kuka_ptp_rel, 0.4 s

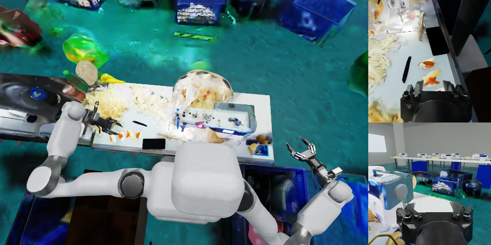R joints -117 45 99 86 52 -4 -75, 295 -570 215, 84 47 -26, 49 -87 1, 88. L joints 138 -6 -96 -90 -31 -19 88, 288 434 86, -7 -55 -83, -99 13 0, 48. Camera 22 18 1155, 32 2 -95, 9 -100 1

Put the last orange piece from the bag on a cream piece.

R: GRIP(87.8)
L: PTP_REL {A1 22.69, A2 -1.64, A3 -26.97, A4 -7.12, A5 4.11, A6 6.02, A7 0.01}
L: GRIP(70.4)
